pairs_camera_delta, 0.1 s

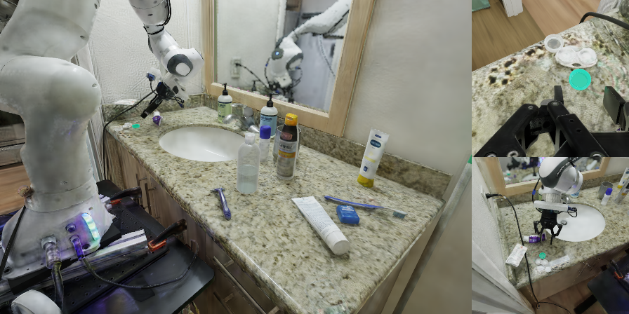R -396 -188 1088, -73 65 22, -14 -45 88, 48. Camera 382, 3 -90 -44

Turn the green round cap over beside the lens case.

position x=-7 y=-1 z=+7 rotation rx=-1.3 ry=+0.6 rz=+1.1 grip=+1
